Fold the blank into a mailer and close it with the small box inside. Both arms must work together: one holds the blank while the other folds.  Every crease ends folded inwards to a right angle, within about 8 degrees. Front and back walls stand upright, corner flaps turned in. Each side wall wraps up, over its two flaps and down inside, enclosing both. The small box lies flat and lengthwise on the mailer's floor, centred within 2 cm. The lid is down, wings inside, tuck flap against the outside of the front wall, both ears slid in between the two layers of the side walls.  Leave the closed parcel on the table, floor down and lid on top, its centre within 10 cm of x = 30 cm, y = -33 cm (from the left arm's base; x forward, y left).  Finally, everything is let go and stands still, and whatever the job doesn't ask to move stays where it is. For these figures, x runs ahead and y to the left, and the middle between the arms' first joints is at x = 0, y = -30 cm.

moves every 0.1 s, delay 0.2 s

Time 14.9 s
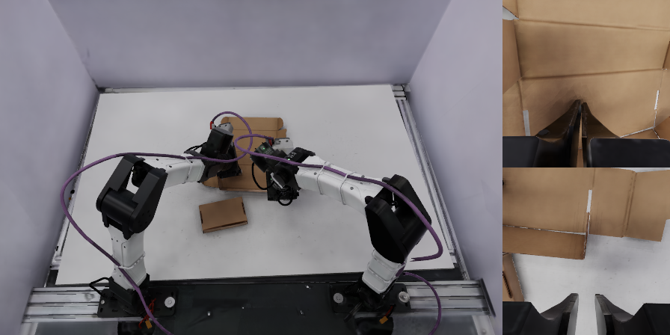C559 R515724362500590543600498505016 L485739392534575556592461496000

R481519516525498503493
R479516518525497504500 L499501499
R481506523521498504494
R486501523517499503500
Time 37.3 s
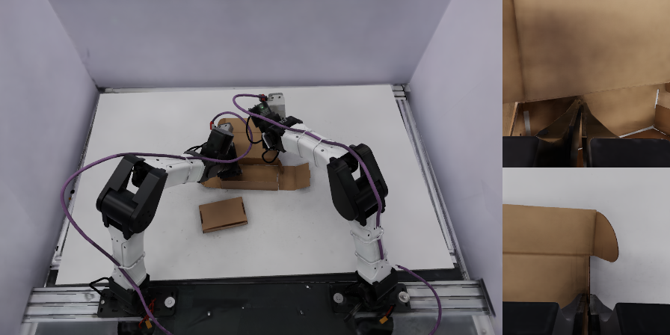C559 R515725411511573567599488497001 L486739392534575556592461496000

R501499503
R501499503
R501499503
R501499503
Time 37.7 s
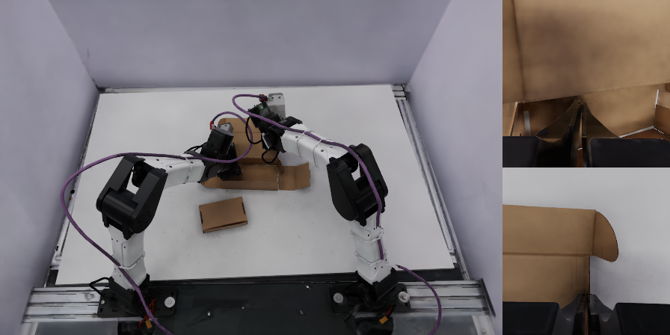C559 R515725411511573567599488496001 L486739392534575556592461496000

R501499503
R500499502
R499499502
hold
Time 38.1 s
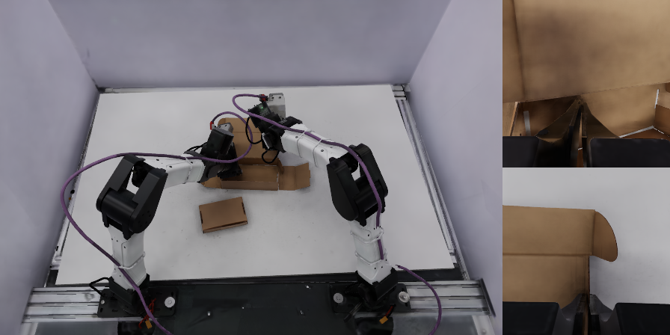C559 R515725411512573567599489495001 L486739392534575556592461496000

R499499502
R499499502
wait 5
R499499501501499500514
R499499502501499500512
R499500501500499500510
R498503498
R499506495497498500500
R499507494496498500500
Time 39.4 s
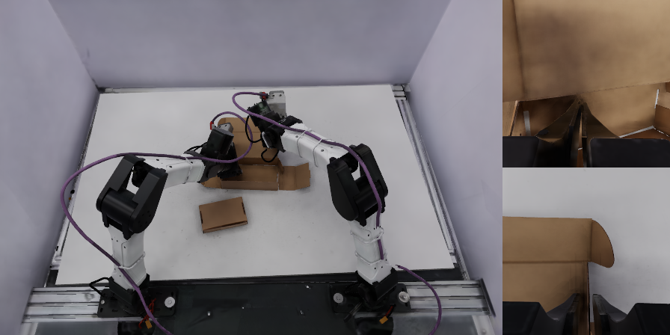C559 R515723413513571570599489493012 L486739392534575556592461496000

R500508494496498500512
R500508494496498500512
R500507494497498499509
R500507495497499499500
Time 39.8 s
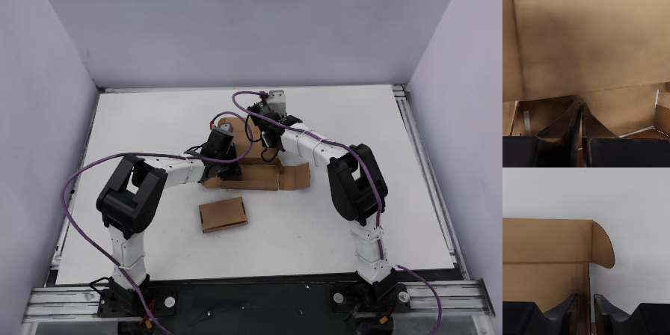C559 R515723413512571570599490493019 L486739392534575556592461496000

R501506495
R502506496
R500489496
R498474496
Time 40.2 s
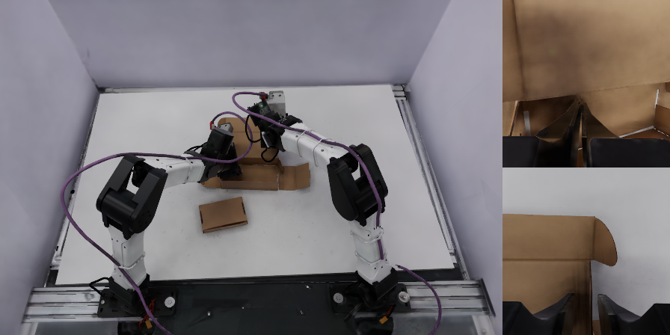C559 R515724412511572569599490494024 L486739392534575556592461496000

R496457497
R492443500
R493455499
R496473495
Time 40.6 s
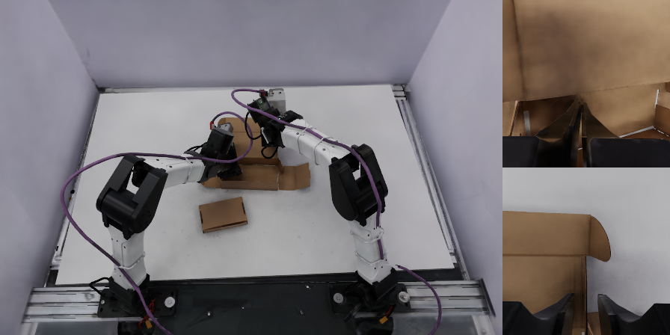C559 R515719411513573567599488495024 L486739392534575556592461496000

R514488490495500502505
R528489489491500505505
R537487489489500507500
R547486488487501508506
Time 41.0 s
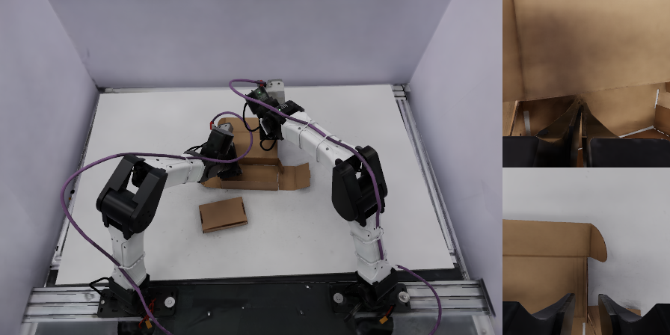C559 R514712410511575565599488496026 L486739392534575556592461496000

R548489485485499508506
R536495483486497507505
R523503479488496505510
R512508476492496503509
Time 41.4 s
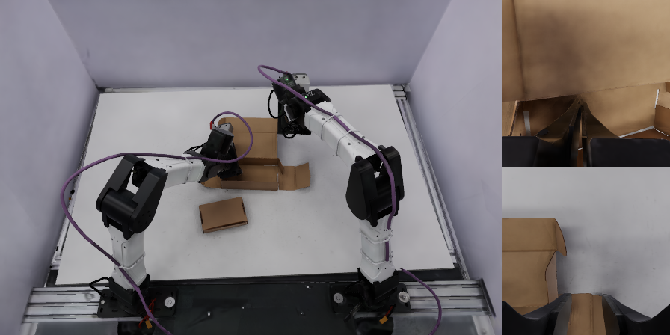C559 R529709409507583556600496493033 L486739392534575556592461496000

R505515469495496502527
R502516469498497502521
R500512475502498502515
R495503490505498503500
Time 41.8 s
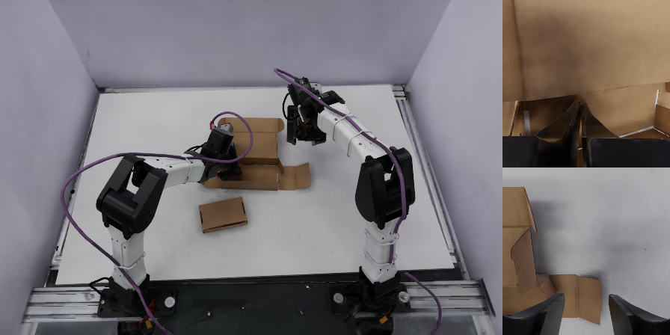C559 R535714401505589545600498494055 L486739392534575556592461496000

R492501495506498503521
R492501497506499503521
R494504493505499502515
R495503493504499502500
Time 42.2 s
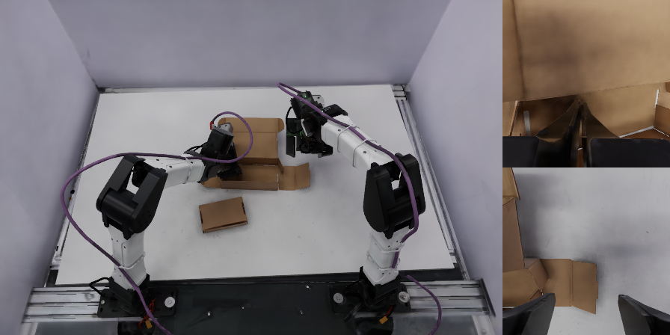C559 R536718394504589545600498496075 L486739392534575556592461496000

R495500496505500502500
R495499498505500502500
R495499498504500502500
R495500497504500502500
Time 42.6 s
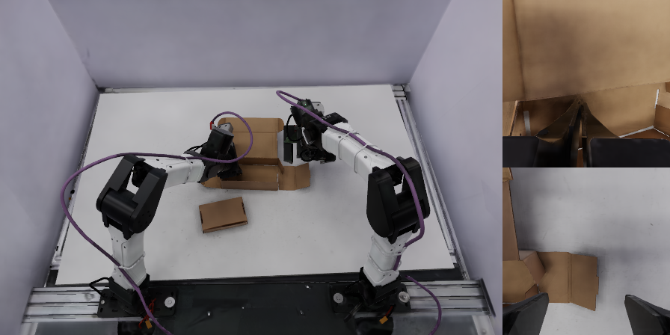C559 R537721391503589545600498497083 L486739392534575556592461496000

R495500497504501502500
R495498498504501502500
R495496501504501502500
R495494503504501502500
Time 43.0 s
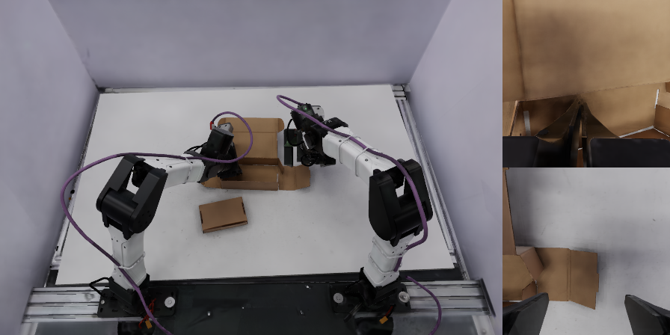C559 R537722389503589545600498497083 L486739392534575556592461496000

R496495503504501501500
R496495502503501501500
R496495502503501501500
R497496502503501501500
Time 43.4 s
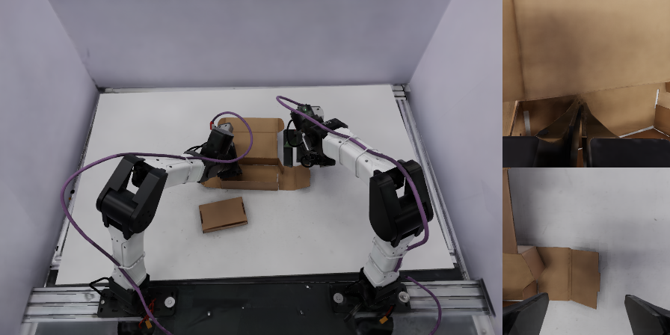C559 R536722389502589546600498498083 L486739392534575556592461496000

R499497502
R501499502
hold
hold
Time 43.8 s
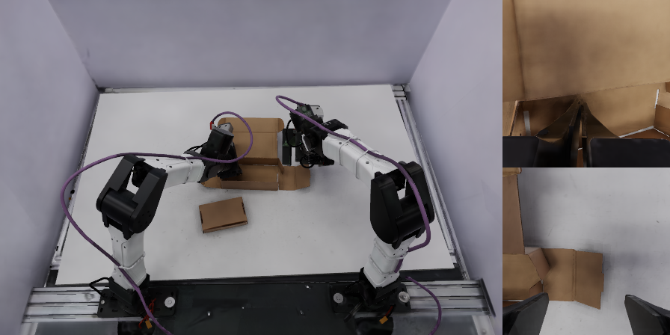C559 R535721389501588548600500497083 L486739392534575556592461496000

hold
hold
R499514506500500500505
R498527512500500500505
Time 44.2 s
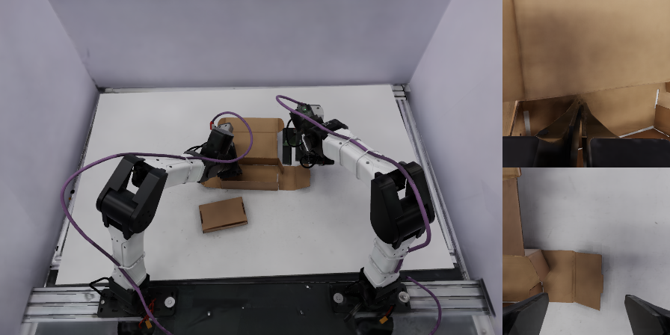C559 R535721389502587549600500497083 L486739392534575556592461496000

R498538511
R499548508
R501545504
R500536505
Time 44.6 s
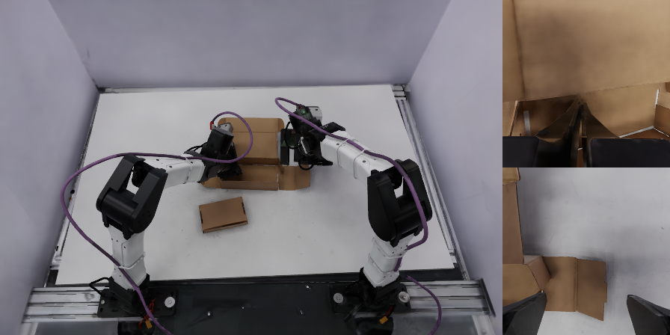C559 R534726391501587550600501497087 L486739392534575556592461496000

R499522507
R498514507
R495509505
R490507503
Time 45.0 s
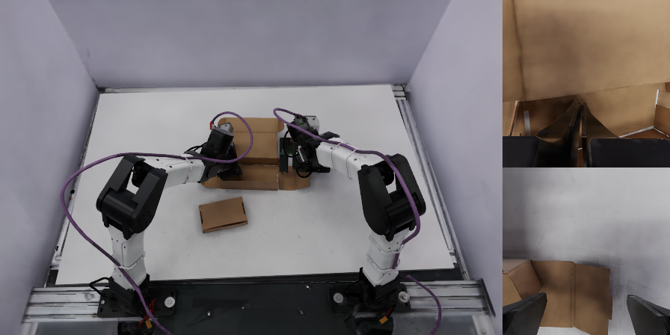C559 R534734391501587549600500497087 L486739392534575556592461496000

R485506501497500499500
R480502502
R484500504
R491500504
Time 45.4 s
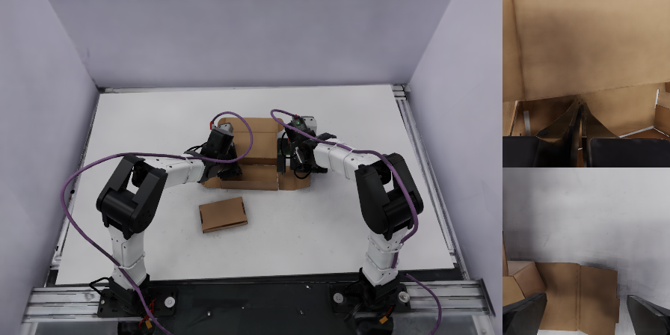C559 R532735391501587550600500497087 L486739392534575556592461496000

R497503503
R498504502
R501505497498500499491
R505506492498500499491
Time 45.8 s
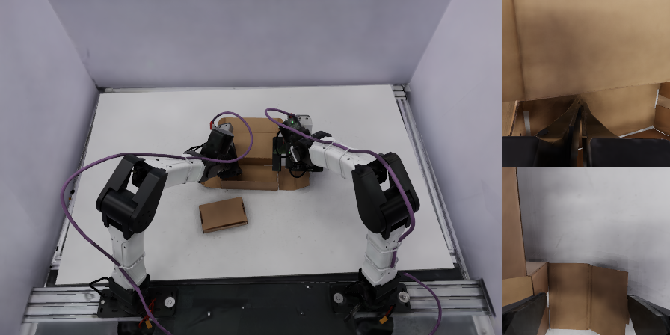C559 R529734392501587550600501497087 L486739392534575556592461496000

R504505491499499500493
R502504490
R501502492
R500494495500499502482
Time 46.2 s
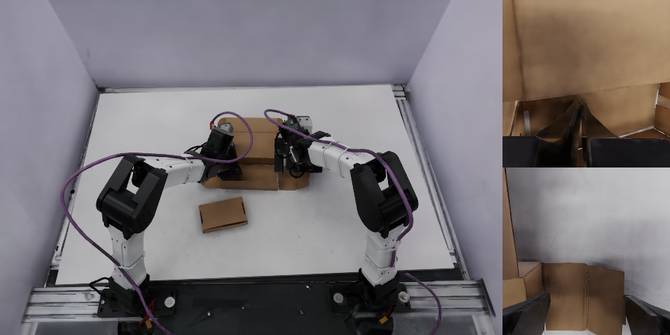C559 R530736391504587548600498496079 L486739392534575556592461496000

R499489497501499502482
R498486497501499502466
R496483497501499503477
R496482497501499503469
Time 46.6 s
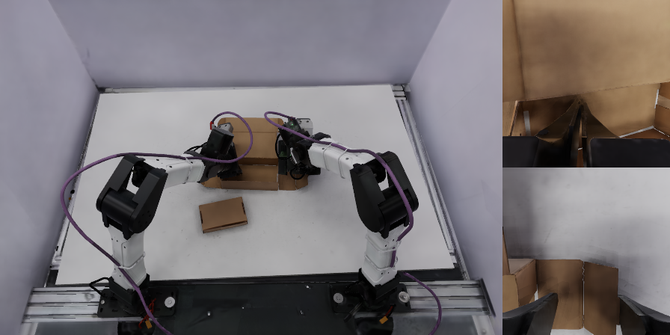C559 R531736390505588548600497495059 L486739392534575556592461496000

R495482499501498503483
R494483500502498503487
R494484501502498503500
R494485501502498503500
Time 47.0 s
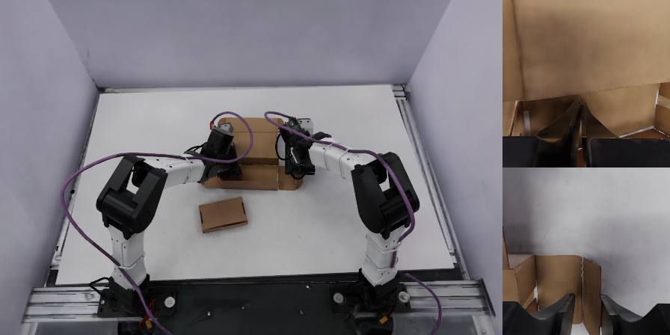C559 R532735389505588547600496495025 L486739392534575556592461496000

R495486501502499503500
R495486502502499504500
R495487502502499503500
R496491501501499503500
